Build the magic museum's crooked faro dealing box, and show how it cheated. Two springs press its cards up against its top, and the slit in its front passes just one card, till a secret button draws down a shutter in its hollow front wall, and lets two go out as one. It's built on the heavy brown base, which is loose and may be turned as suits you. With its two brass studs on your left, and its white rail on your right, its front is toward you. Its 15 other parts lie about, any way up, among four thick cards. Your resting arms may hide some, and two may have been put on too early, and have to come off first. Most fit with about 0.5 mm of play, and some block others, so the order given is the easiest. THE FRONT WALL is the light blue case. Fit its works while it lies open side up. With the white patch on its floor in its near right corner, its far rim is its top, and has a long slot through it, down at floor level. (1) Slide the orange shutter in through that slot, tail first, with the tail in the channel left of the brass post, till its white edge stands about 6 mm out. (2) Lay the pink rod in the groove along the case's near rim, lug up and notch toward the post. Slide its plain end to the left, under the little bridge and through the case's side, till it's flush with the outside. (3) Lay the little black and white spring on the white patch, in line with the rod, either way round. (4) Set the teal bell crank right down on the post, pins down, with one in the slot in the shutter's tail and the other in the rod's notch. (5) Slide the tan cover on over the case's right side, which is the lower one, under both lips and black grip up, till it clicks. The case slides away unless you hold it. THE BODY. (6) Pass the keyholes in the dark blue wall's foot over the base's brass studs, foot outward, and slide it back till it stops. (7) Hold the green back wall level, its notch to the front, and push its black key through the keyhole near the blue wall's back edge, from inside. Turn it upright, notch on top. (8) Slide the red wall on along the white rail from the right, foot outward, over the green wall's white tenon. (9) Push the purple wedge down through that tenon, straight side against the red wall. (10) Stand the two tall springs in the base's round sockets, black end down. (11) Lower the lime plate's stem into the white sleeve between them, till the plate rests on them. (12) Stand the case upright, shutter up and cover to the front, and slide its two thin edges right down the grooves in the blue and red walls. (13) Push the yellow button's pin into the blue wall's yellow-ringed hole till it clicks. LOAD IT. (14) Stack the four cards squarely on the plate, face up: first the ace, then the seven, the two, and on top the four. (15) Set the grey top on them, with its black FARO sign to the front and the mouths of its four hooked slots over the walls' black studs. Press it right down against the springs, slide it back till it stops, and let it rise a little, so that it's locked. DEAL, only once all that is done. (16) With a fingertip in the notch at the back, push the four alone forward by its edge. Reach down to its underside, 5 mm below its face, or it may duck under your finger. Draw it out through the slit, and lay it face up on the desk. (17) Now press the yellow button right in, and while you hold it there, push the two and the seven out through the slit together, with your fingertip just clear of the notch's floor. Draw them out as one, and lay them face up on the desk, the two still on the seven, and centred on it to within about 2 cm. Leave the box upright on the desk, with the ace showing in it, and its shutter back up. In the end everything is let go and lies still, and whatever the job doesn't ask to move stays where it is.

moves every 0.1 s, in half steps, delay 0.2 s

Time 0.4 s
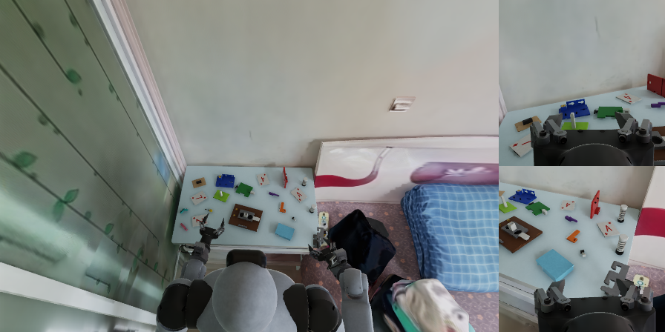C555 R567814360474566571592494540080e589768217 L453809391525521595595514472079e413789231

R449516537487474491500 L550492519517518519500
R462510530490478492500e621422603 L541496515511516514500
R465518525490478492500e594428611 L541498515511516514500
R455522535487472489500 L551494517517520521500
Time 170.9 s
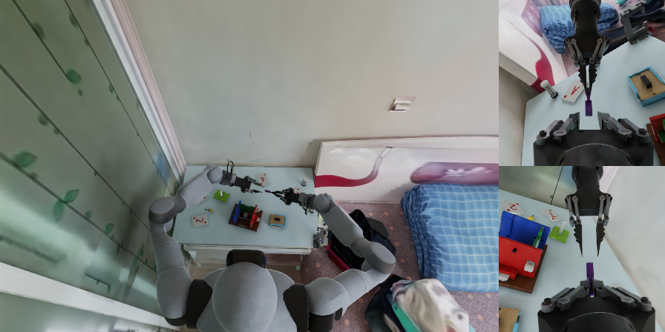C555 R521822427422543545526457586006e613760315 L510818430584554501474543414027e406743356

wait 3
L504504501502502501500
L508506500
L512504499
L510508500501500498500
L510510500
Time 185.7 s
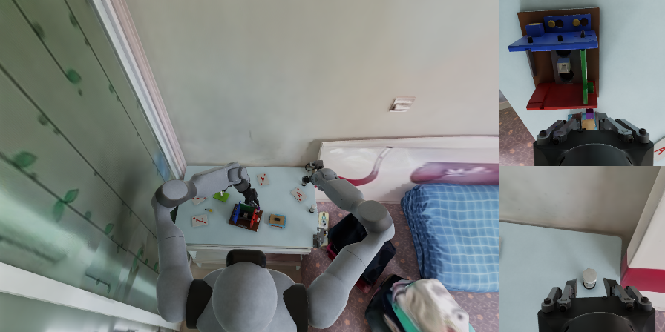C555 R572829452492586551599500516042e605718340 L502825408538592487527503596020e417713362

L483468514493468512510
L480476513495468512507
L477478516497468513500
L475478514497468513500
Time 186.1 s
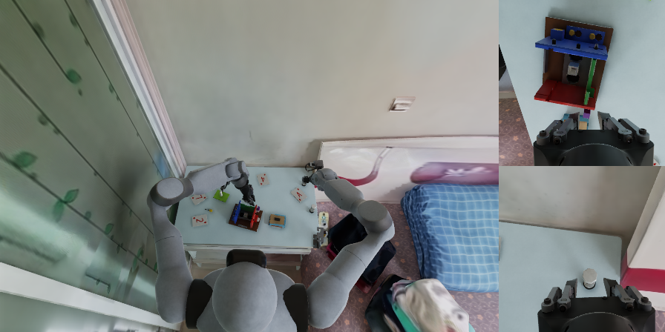C555 R572829452492586551599500516042e605718340 L497818410532594490504510599029e415708361

L477478514496468511500
L471480515498466511500
L469484516498466511500e498466492
L466484512500466510500e512442491
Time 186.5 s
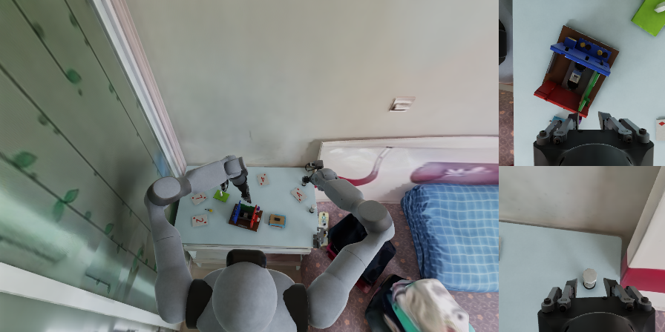C555 R572829452492586551599500516042e605718340 L491815413524597494478511597030e414704360

L455488517501466512500
L446492513500466510500
L442494514502466510500e517438484
L435492513501466506500e502450481
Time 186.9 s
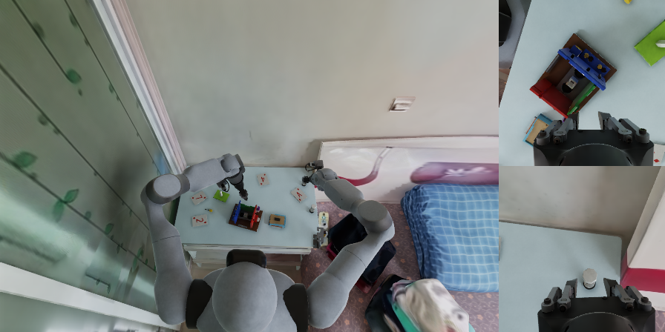C555 R572829452492586551599500516042e605718340 L484813416520598499453511587030e415696358

L432492516500466502500
L427494522501464498500
L429494523501464494500e469482481
L458496514501480496500e501472487
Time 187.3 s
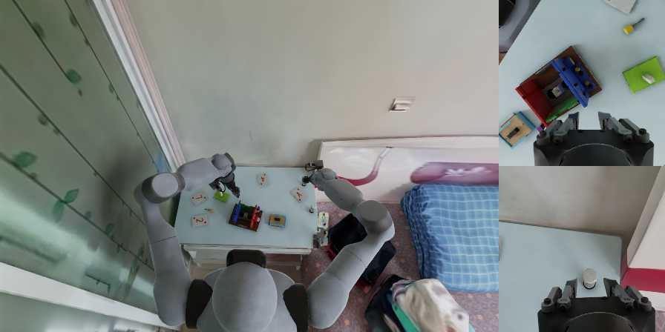C555 R572829452492586551599500516042e605718340 L470812419520598505429511570030e413688355

L456510523508482500500
L456524529514476497500
L457522518510482498500
L466534512512484497500e497494497
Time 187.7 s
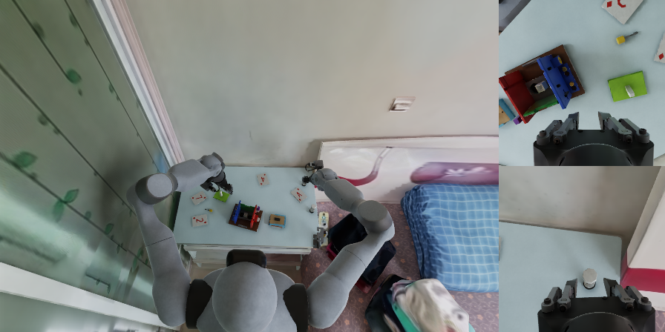C555 R572829452492586551599500516042e605718340 L462814425521597514420509560030e410686353

L469544524521480495500e495502497
L462538511514486499500
L472536505510488498500
L479536515516488496500
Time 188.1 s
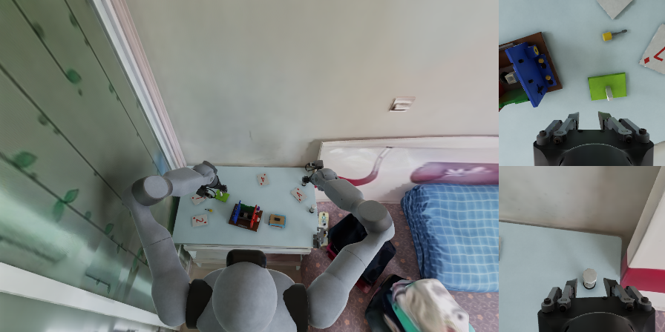C555 R572829452492586551599500516042e605718340 L455821428521594526414505551030e406688352

L479540507514490497500
L480534503510492498500
L487524505508494498500
L487520505508494498500
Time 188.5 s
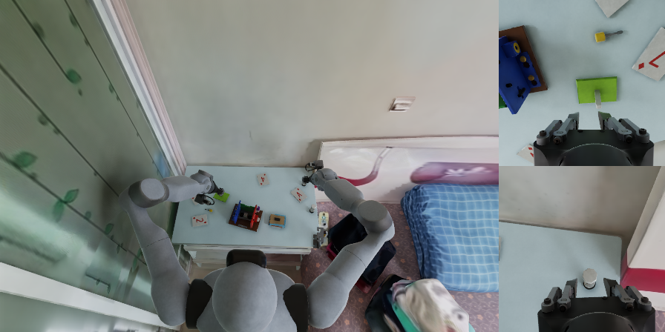C555 R572829452492586551599500516042e605718340 L451828432521590538410502544030e402693352

L488518503506496499500
L490516500504498499500
L491514504506498499500
L491514504506496499500
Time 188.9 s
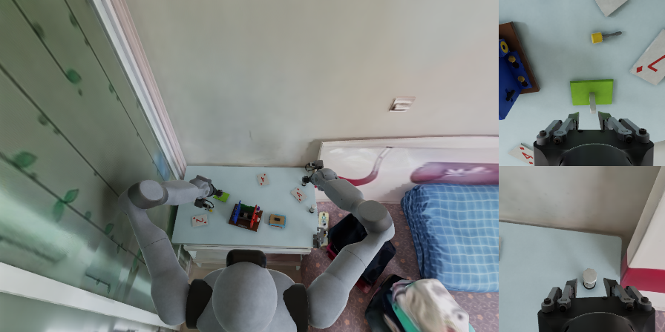C555 R572829452492586551599500516042e605718340 L450830433521588542409501543030e400696352

L490516500504496499500
L494510499
L496504499
hold
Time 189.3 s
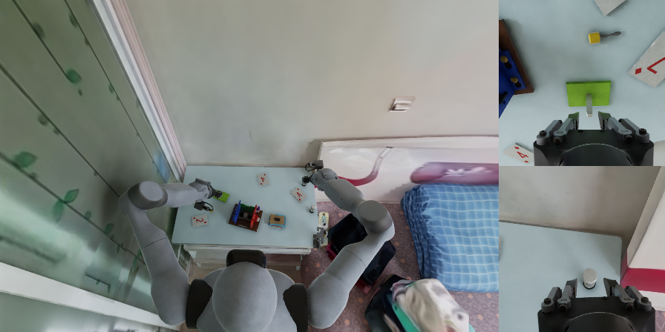C555 R572829452492586551599500516042e605718340 L449833434521587546409501541030e400698352

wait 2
R499504504 L499504504
R498508507 L499508506
R499512506 L501510506
R501514506 L505510505
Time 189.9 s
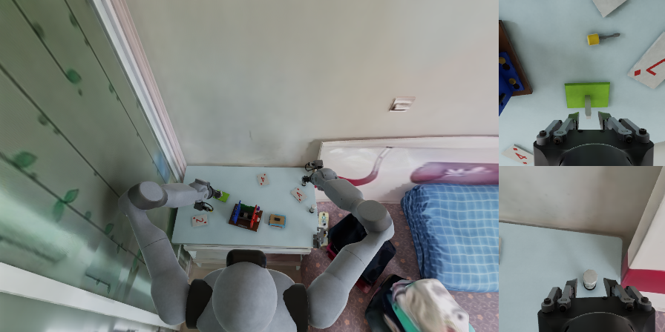C555 R571829453492586551599500516042e604718341 L448834434520587546409500540030e400698352

R502512508e484494512 L506510507
R501512506e485492514 L508508506
R504508507 L508508508
R504508507 L508508508
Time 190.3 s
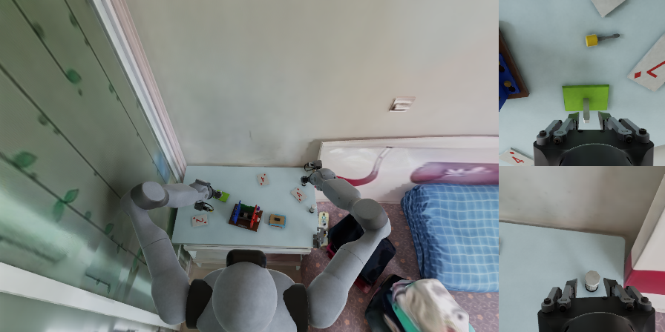C555 R571832454491586550599500517042e602719343 L448836435520587546409500540030e401700353

R501512506 L508508508
R503514503 L508508506
R503512505 L508508506
R503508503500502500469e490496509 L507504504502500500471
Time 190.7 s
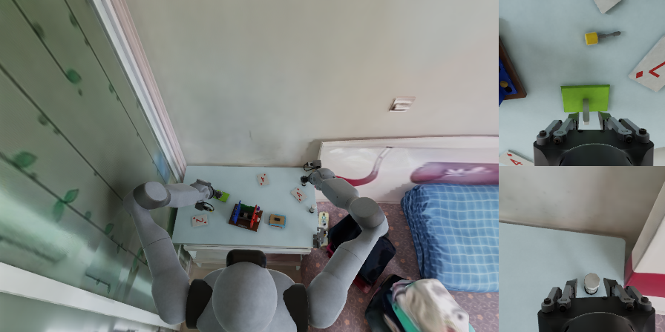C555 R571833455492586551599500516042e600719344 L449838436520587546409500540030e402702354

R502506501500502500469e493494506 L507500504502500500471
R504500501501500498478 L506500501500500498482
R502498501501500498486 L506500499500500498492
R502500500500500500486 L504500499500500500492
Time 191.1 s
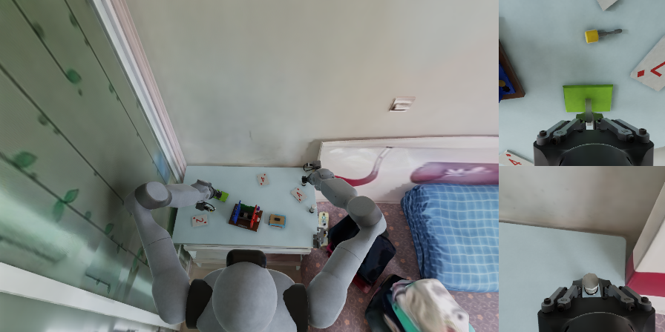C555 R571834455492586551599500516025e599719345 L449838437520586547409500540010e402703355

R504498501500500500486 L504500499500500500492
R504498501
hold
hold
